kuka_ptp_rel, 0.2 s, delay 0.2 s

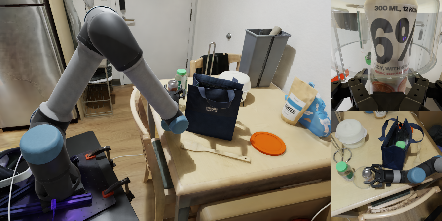R joints -191 -52 111 -79 29 17, 664 229 117, 61 78 17, -78 62 -3, 72. Camera 55 -607 675, 46 68 -57, 84 -55 2

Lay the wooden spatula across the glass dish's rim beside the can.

PTP_REL {A1 -0.58, A2 -1.62, A3 0.61, A4 0.61, A5 -0.54, A6 0.46}
GRIP(71.9)
